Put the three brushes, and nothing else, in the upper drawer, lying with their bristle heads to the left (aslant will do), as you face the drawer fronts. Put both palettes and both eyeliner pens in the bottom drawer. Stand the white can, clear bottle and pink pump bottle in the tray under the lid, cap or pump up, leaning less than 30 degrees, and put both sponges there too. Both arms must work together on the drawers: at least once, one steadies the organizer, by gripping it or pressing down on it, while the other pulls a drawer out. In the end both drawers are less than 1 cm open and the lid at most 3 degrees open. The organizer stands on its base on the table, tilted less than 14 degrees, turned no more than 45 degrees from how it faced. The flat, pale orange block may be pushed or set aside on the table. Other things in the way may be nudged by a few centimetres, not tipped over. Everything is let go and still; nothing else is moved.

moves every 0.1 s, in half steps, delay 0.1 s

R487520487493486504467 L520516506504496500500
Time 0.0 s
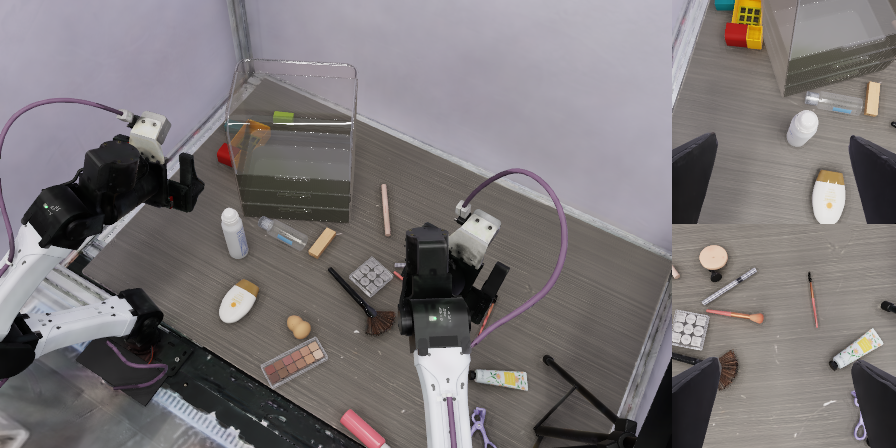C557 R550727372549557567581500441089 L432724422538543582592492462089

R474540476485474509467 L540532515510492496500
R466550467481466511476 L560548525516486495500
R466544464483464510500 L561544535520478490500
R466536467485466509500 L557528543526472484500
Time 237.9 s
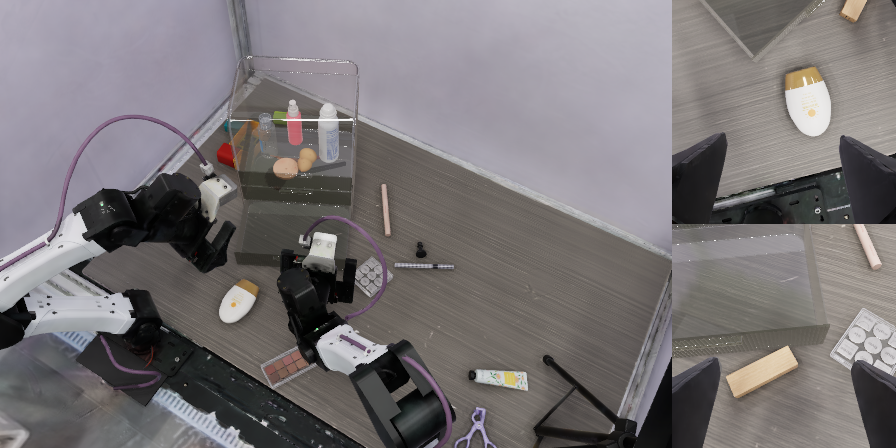C557 R497774404518532593598502481089 L446758401546580539568497426077

R564508466481504500500 L528548469488494519500
R577510460477506500500 L541548459486500520500
R565510468479504501500 L531542467489500516500
R562510467480504503500 L533540470491498515500
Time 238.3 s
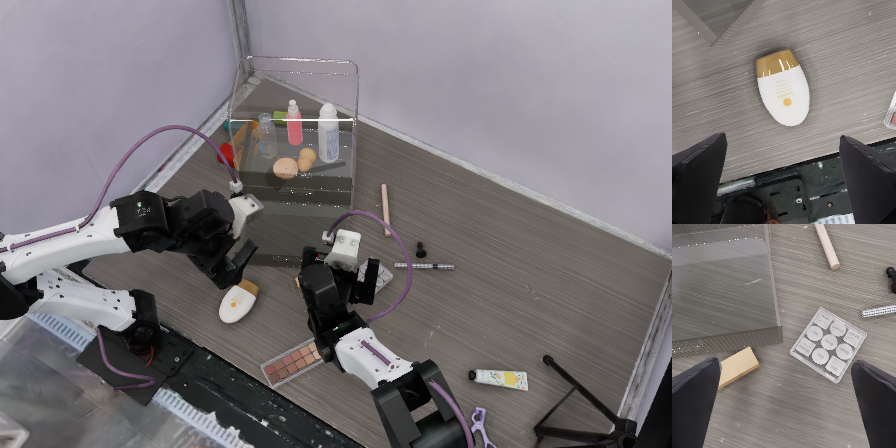C557 R508769402522535591597502476089 L452766395537588530566498425077

R561516462479504501500 L540536466491500512500
R573518458477506500500 L555542455488504515500
R560516464479504501500 L546534467491504512500
R558512465480504503500 L550528467490502511500
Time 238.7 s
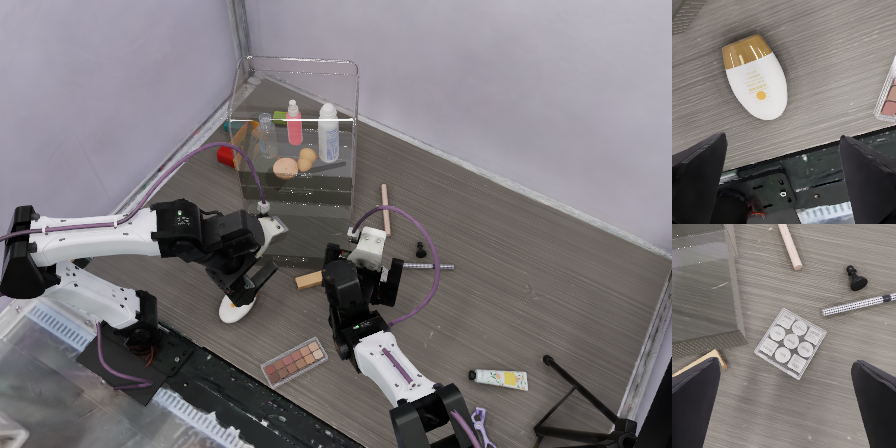C557 R518766399526538589596502471089 L457774389528593523563501422077

R559514462478502502500 L556520461490504506500
R571514459475504501500 L568528449487508510500
R558512465479502501500 L552526459489506509500
R556508466479502501500 L545524463489506509500
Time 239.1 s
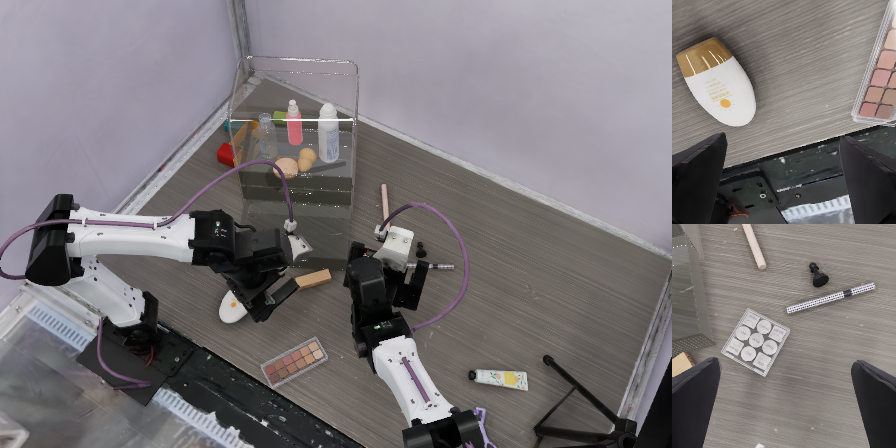C557 R529764395530542586594503466089 L465779382521596516559501419077

R557504467479500501500 L543518467491506508500
R570498464478502502500 L549520461489508509500
R580486465480504503500 L546524460490508511500
R575476469484502505500 L539522464492506510500
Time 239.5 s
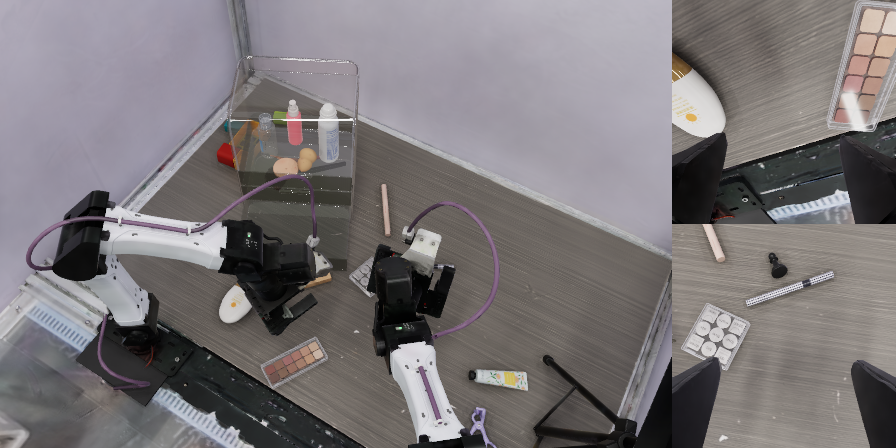C557 R541763391534548581592501461089 L471783378517598511556500417077

R570476469484500505500 L534518467492504510500
R569480467483500506500 L532514471494504509500
R567480468483500506500 L527514472495504510500
R567480468483500506500 L524514474495504510500
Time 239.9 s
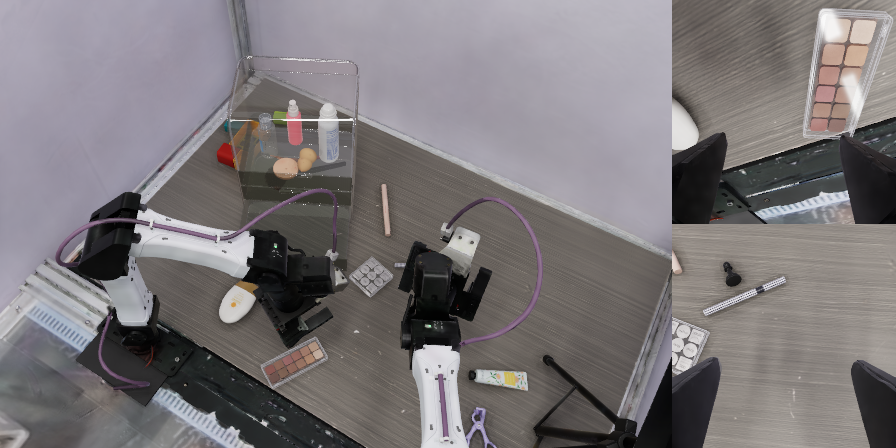C557 R555758387538552577589501455089 L477787373512599506553499415077

R567480468483500506500 L519512474496504509500
R567480468483500506500 L516512476496504509500
R564482470482500509500 L513512478497504511500
R559488473482498509500 L511510479497504511500
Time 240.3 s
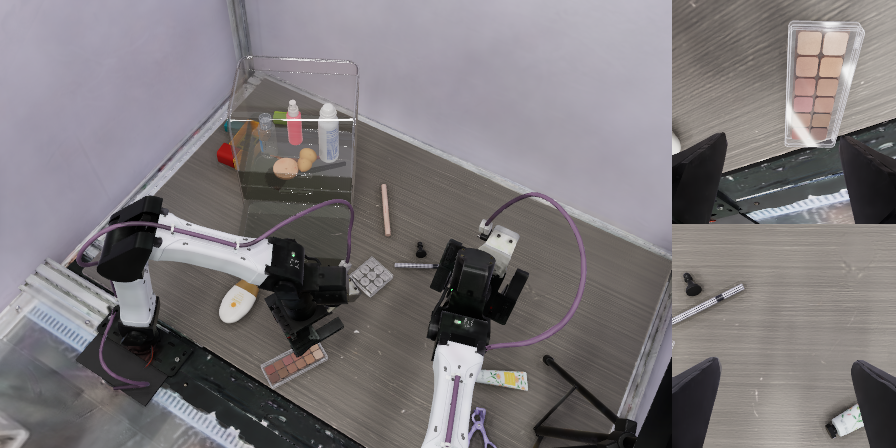C557 R568752382542555573586501450089 L481789370510599504551498414077

R550498479480496510500 L507510481497504511500
R538508482480496510500 L502508485497502511500
R526510484483494510500 L497504488499502510500
R520508487486494508500 L495504489499502510500
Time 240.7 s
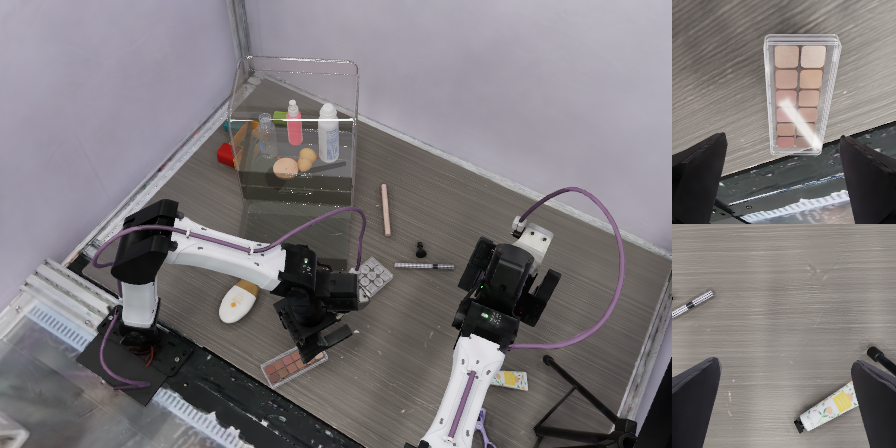C557 R578749379543559568585500447089 L484791368508600502550498413077

R515508491489496509500 L494502490499502510500
R515506493491496508500 L493502488499502510500
R511506495491496508500 L492502491499502510500
R511506495491496508500 L492502491500502512500
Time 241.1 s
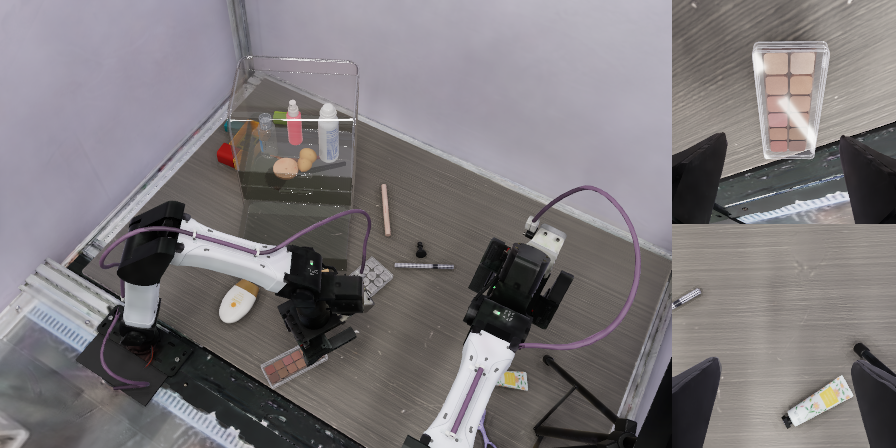C557 R581749378543561567584500446089 L485792367507600500549497413077

R511506495493496507500 L492502491502502511500
R511506495493496507500 L492502491502502511500
R507508496493496507500 L488502491501502509500
R502508499493496507500 L485500495501502509500
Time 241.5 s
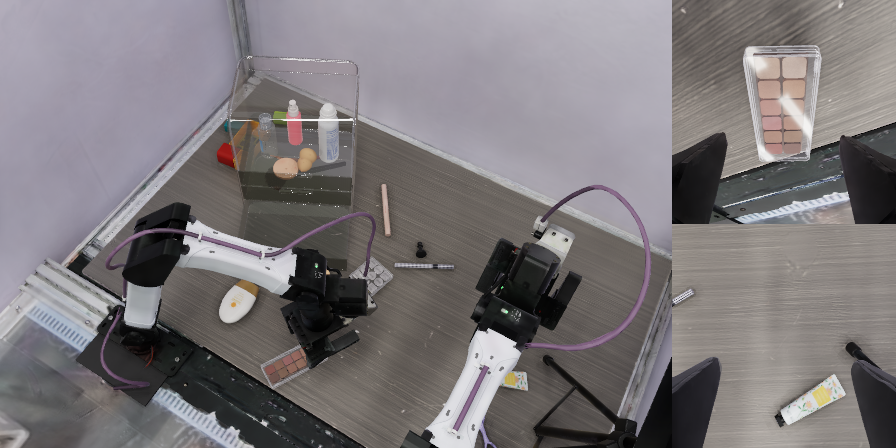C557 R584748377543562566584499446089 L486793366506600500548497413077

R497510502494496506500 L486498497501500509500
R497512502494496506500 L486498497501500509500
R497512502494496506500 L486498497502500508500
R497512502494496506500 L487500498501500506500
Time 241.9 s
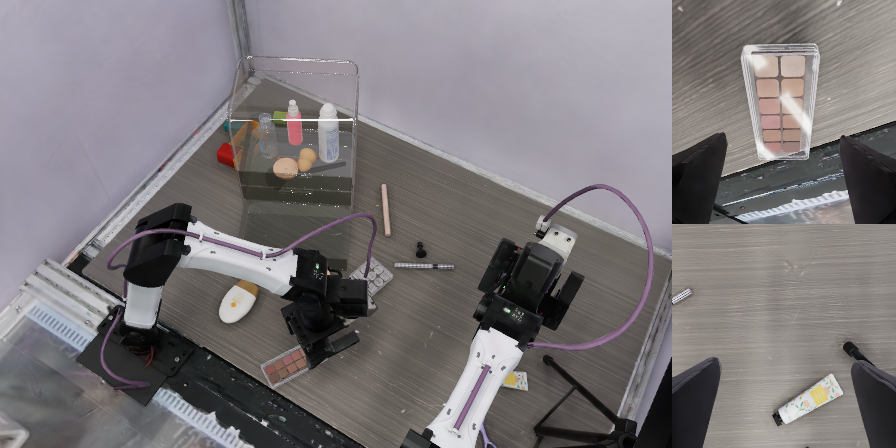C557 R584748377543562566584499446089 L486793366505600500548497413077

R497510502494496506500 L490500499
R498506501 L494500501
hold
hold
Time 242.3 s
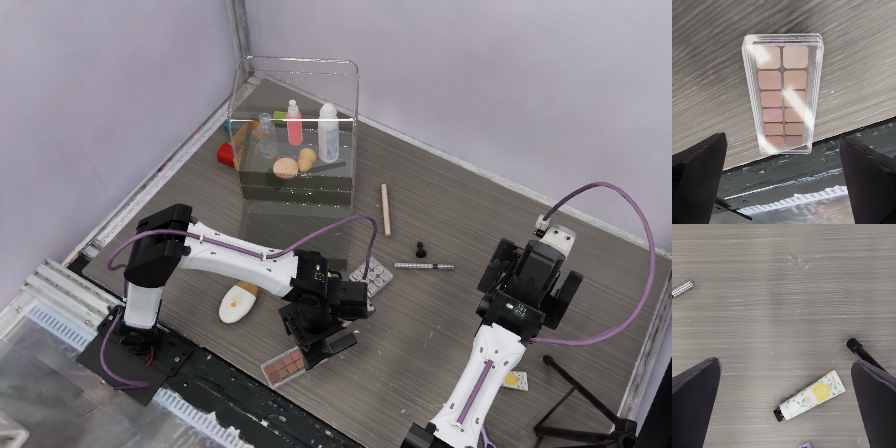C557 R584749377540565565585500447089 L484792365503600500548499412077

hold
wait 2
L496518498
L494534494
L491536494
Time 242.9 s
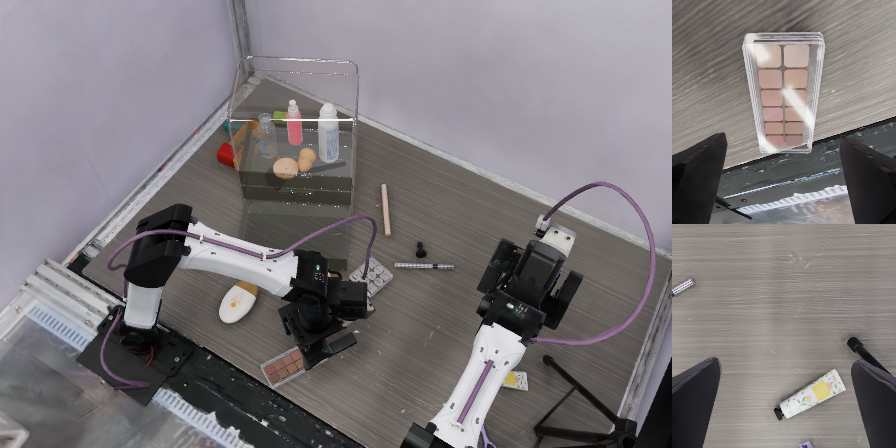C557 R583749377539565565585500448089 L484793365502600500549499413077

L490540495
L496538493
L497538495
L497530495
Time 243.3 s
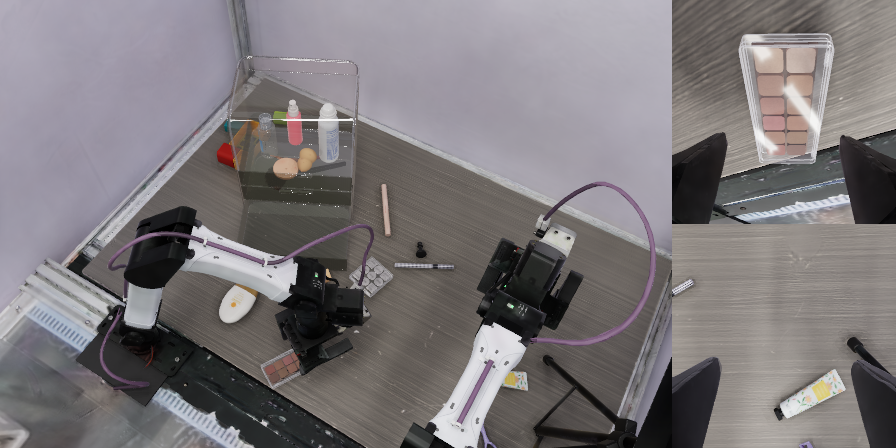C557 R583749377540565565585500448089 L482798364501600500549499413077

L498526497
L498524497
L496528498
L496526498
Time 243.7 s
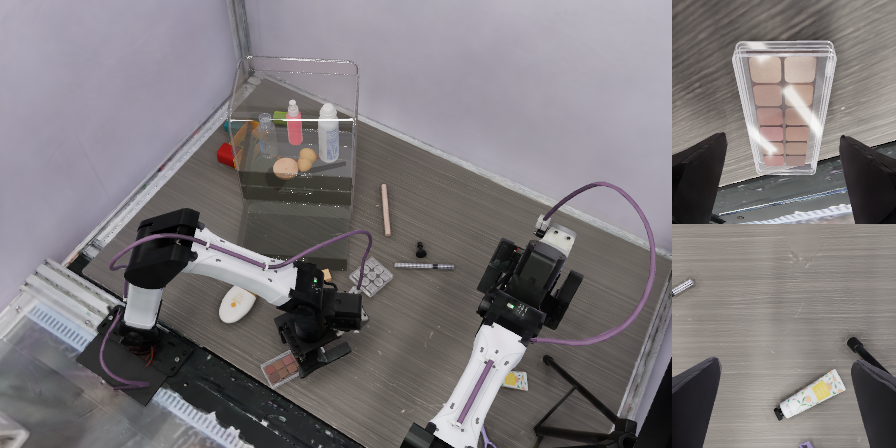C557 R583749377540565565585500448089 L482801364502600500549499413077

L496524498
L495522496
L496518498
L496516498
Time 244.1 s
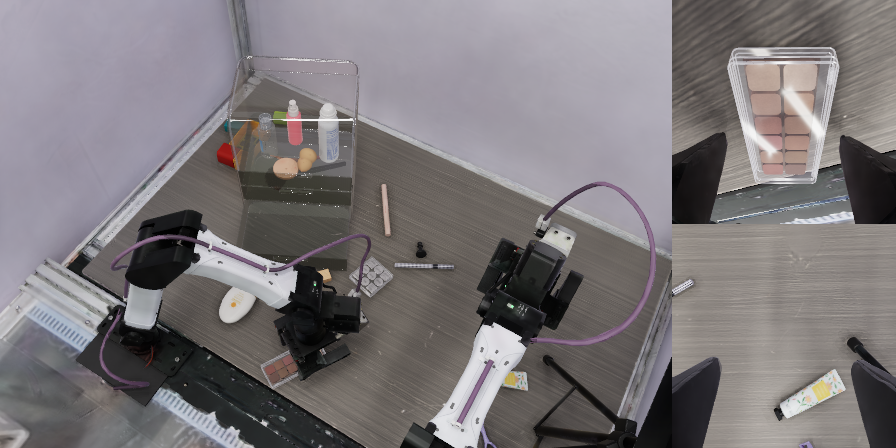C557 R583749377540565565585500448089 L481803364502600500549499413077

L497512499
L497512499
L496512500
L495510499
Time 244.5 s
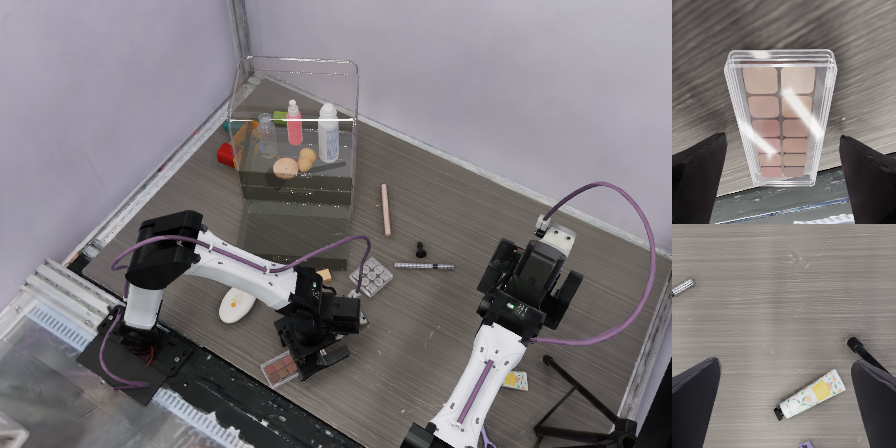C557 R583749377540565565585500448089 L482803364503600500549499413077

L496510500
L497504499
hold
hold
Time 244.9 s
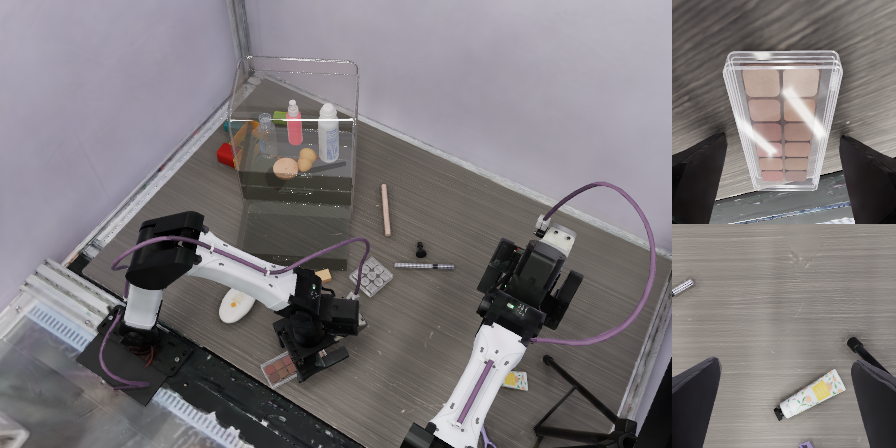C557 R583749377540565565585500448089 L481804363502600500549499413077

hold
hold
L500500500501500502460
L500500500501498502460
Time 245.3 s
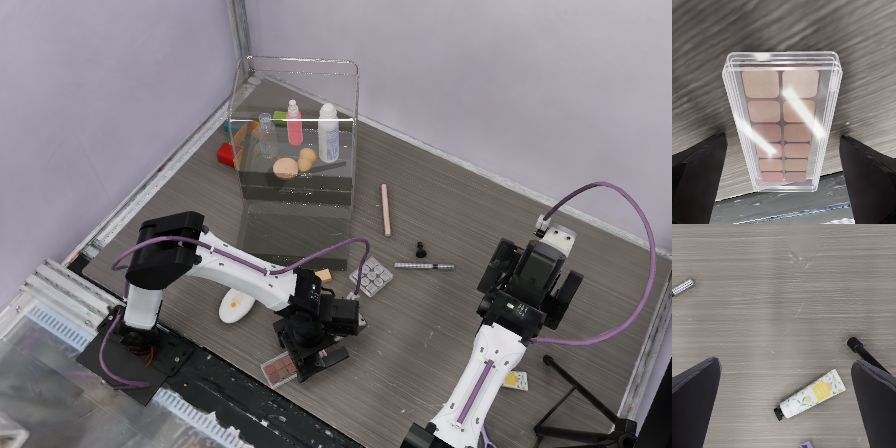C557 R583749377540565565585500448089 L481804363502600500549499413065

L500500500500500500467
L499498503500500500482
L501498502500500500481
L498500501500500500481
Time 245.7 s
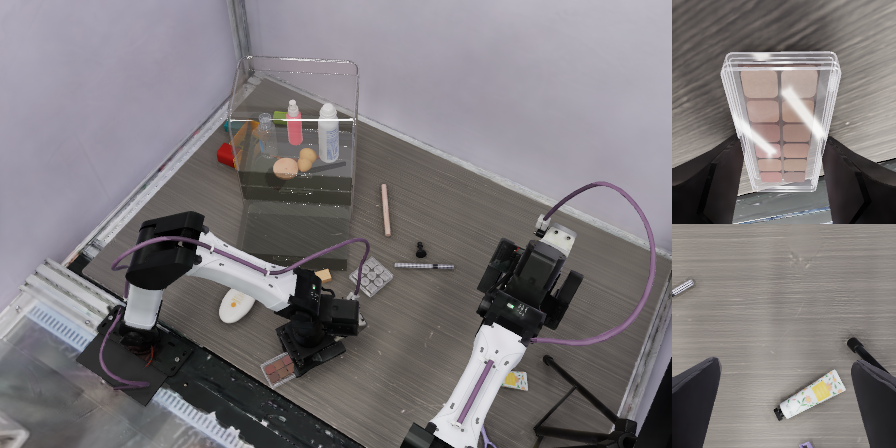C557 R583749377540565565585500448089 L481804363502600500549499413052

L498484501
L498468501
L498450501
L503432501
L505428501
L504428500
L500442500
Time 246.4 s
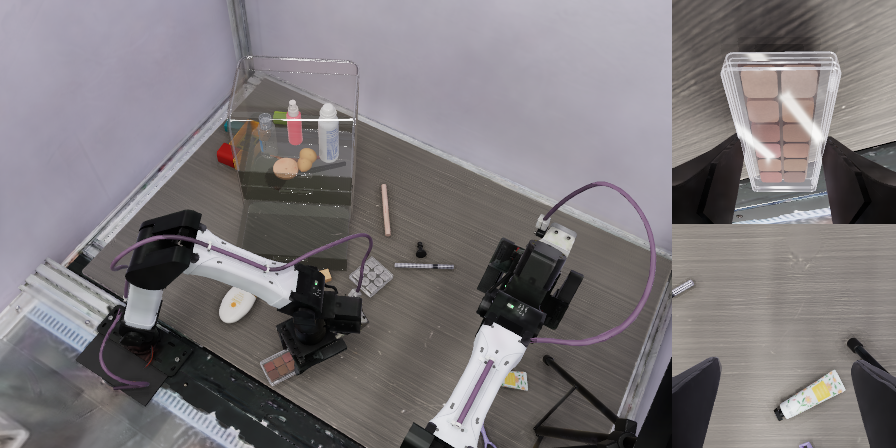C557 R583749377540565565585500448089 L481799363500600500549500413052

L500454500
L503464501
L504466500499500494490
L507470500500500493490
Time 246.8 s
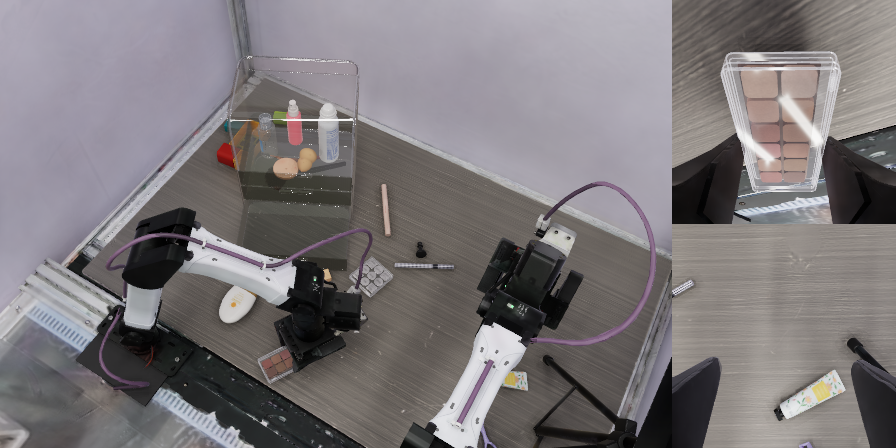C557 R583749377540565565585500448089 L480796363500600500549500413052

L507478500499500494490
L503492501
hold
L500506500
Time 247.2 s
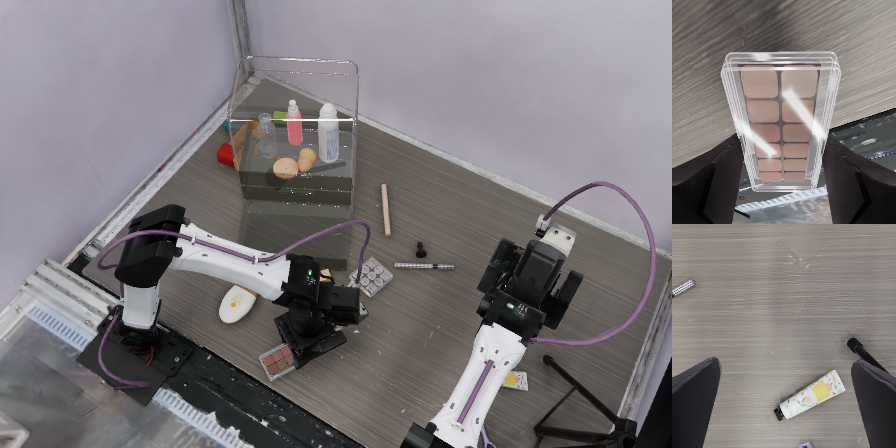C557 R583749377540565565585500448089 L481793363503600500549498413052

L500506500
L500506500
L500506500
L500506500
L500504500
L500504500
L500504500
L500504500
L497498523503504501490
L495490545504508500490
L494484571506514499490
L494478590508518498490
L492470599511524498490
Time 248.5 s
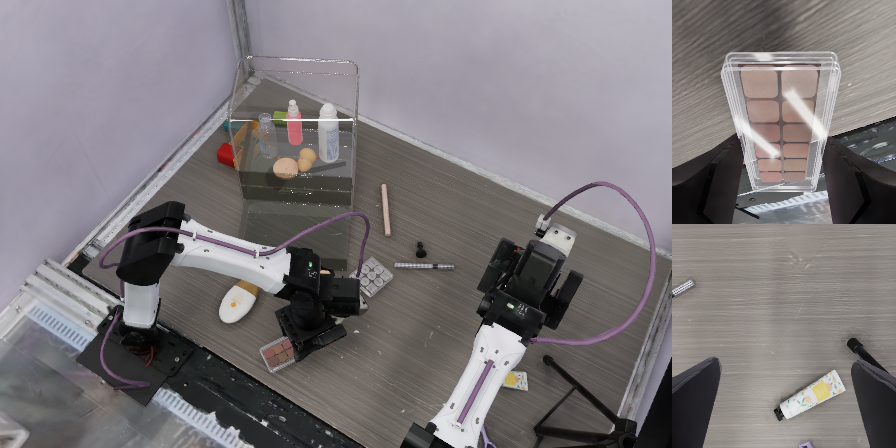C557 R583749377540565565585500448089 L481793371502600500547499412052

L498466600511530498490
L504462598511532498490
L509462600511534498490
L505472574509528499490
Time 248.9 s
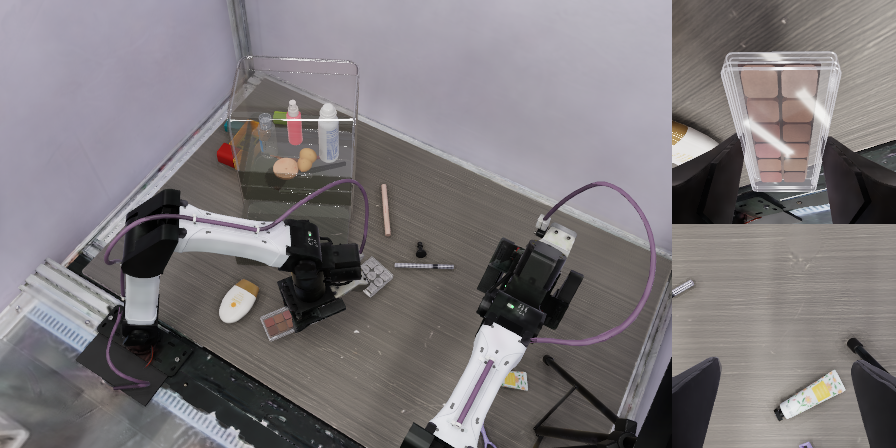C557 R583749377540565565585500448089 L482789385504600503538502408052

L501480574509528504490
L500486577509530506490
L506486590510532508490
L502494576510526508490
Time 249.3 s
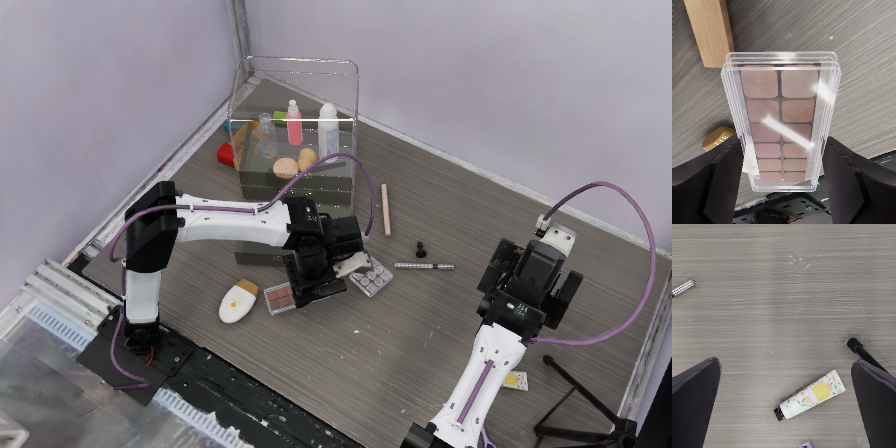C557 R583749377540565565585500448089 L483785396505600506528504404052

L503494578510526508490
L503494578508528509490
L510488593509530506490
L506492576509524506490
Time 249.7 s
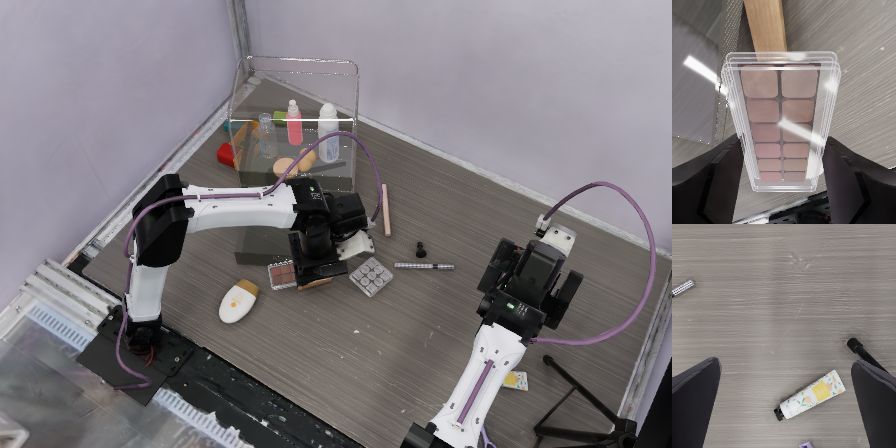C557 R583749377540565565585500448089 L485784407504600509518508402052

L502492576509526506490
L505492577510530508490
L509490588510532508490
L510492601510530508490
